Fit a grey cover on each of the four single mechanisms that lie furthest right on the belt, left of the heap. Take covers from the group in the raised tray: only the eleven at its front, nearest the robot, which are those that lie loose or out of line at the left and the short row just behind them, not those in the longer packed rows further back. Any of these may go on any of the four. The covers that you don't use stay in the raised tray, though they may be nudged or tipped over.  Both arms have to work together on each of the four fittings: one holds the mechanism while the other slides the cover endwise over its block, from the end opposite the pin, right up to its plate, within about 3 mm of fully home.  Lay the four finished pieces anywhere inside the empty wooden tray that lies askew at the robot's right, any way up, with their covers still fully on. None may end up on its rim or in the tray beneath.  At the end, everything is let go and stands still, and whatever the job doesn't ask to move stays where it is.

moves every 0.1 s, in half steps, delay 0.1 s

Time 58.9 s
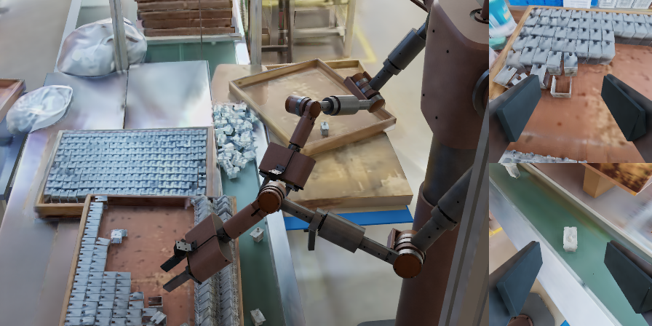C536 R513812624456567440419501559056e599787728 L452787532424563485481500598056e587767528

R491516485 L482514495
R497506494 L492504499e495492490
Le499496490
hold
hold
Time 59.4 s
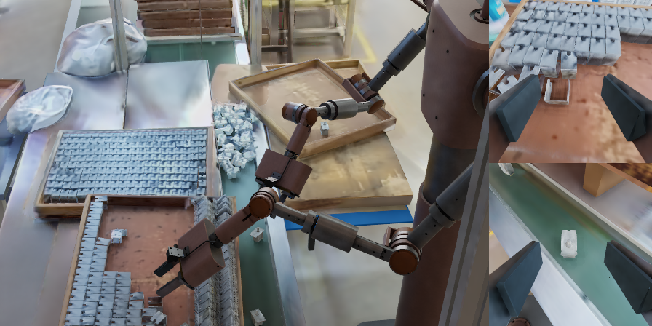C536 R511814623456567440419500559056e598786726 L450789532424563486481500598056e584764528

hold
R491514483500502500475 L474498496502500496460
R485528467500500500475 L449494490503500490460
R487534465500500500490 L421488481503500486462
R486530471 L405488480503500482479
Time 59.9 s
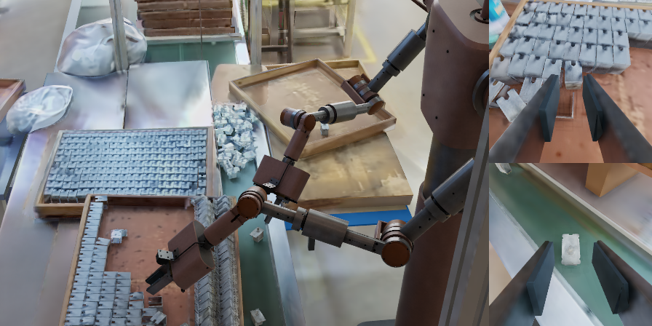C536 R509819618456567440420500560032e597785723 L441789529428568486481500598003e577754529

R492520481e480490500 L435498485503498486500
R495512490e479492508 L470508494503498492500
R496506498 L496518496
L509522491
L508514495
